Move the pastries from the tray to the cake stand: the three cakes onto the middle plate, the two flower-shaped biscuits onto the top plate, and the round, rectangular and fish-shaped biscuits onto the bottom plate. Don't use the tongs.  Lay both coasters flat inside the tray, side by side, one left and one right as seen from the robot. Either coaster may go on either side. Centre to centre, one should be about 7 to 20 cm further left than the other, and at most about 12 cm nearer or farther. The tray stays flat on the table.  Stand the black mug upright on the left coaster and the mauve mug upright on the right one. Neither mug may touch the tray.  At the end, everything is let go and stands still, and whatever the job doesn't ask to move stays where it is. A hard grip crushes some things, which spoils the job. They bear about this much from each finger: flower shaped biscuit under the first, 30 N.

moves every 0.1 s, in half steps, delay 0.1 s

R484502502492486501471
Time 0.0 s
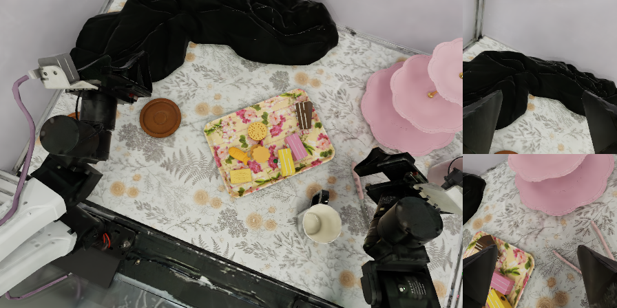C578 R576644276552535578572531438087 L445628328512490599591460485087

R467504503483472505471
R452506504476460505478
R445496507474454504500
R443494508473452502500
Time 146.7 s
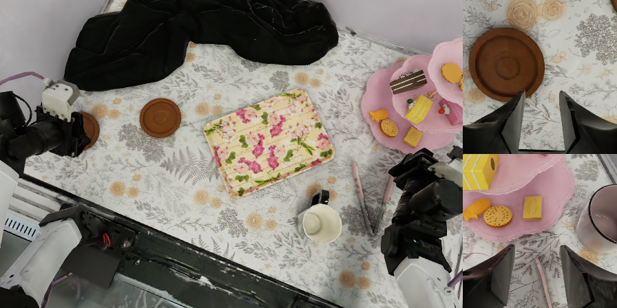C578 R603665281557537573579498439050 L405676302520582553593500464036

L505546517
L503548518
L503536525
L501530525
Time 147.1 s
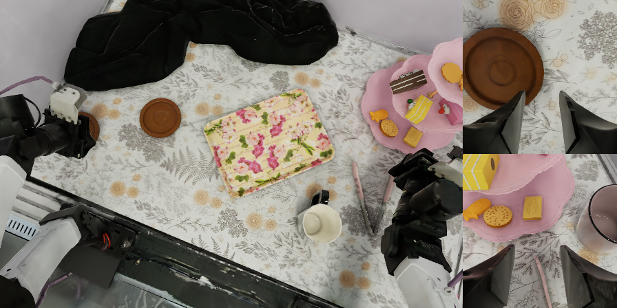C578 R603665281557537573579498439050 L406683303521583551593499464036

L502528521
L499518518
L499516513
L499518513
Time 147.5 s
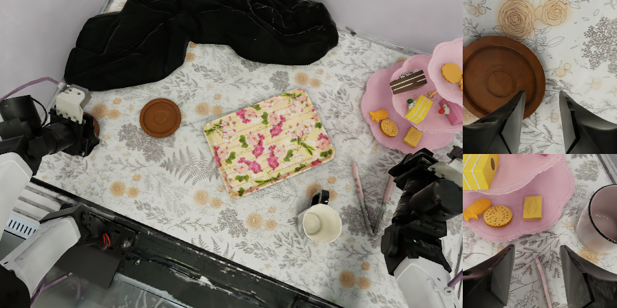C578 R603665281557537573579498439050 L406686305521582552593499463036

L502522510
L501526508
L501522508
L499516507
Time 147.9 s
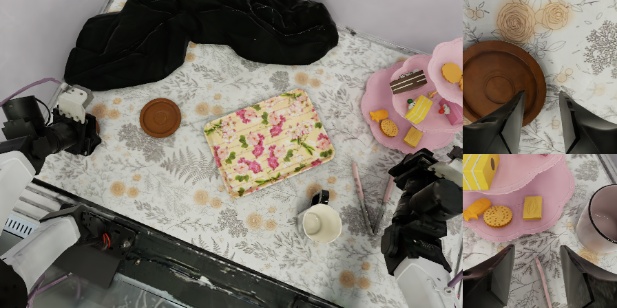C578 R603665281557537573579498439050 L406689306522582553593499463036

L499510507
L498508505499494503500
L499506503499494503500
L499508503496494501500
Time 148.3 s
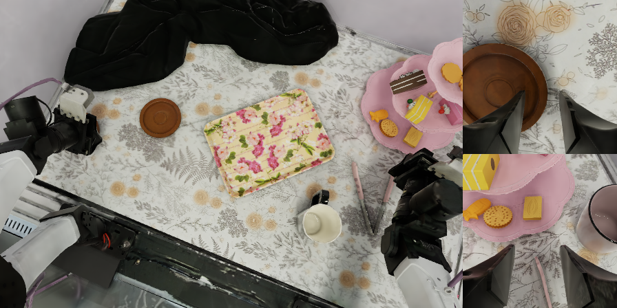C578 R603665281557537573579498439050 L406689307522582553593500463036

L498508501496494501500
L498508501
L498504501
hold
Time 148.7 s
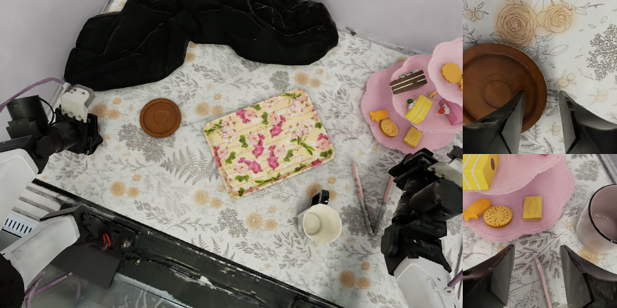C578 R603665281557537573579498439050 L406690307520583553594499465036

hold
hold
hold
hold
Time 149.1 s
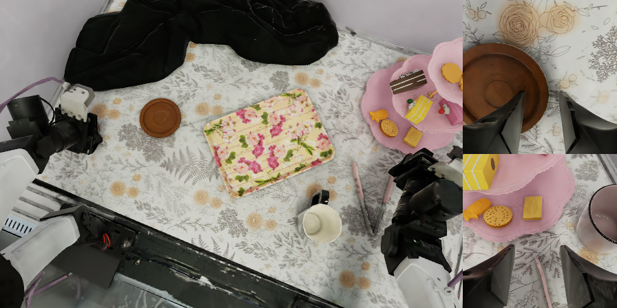C578 R603665281557537573579498439050 L406690307519583553594500466036

L499500498500502500464
L500500500500502500464
L500500500500502500476
L500500500500502500494
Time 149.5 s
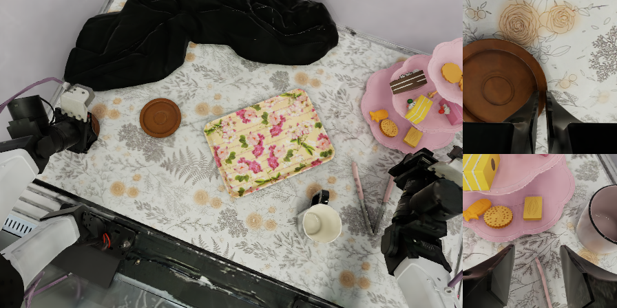C578 R603664281557537573579498439050 L406690307519583553594500466006

L500500500500502500495
L500500500500502500495
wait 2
L502454499
L502410499
L502412499
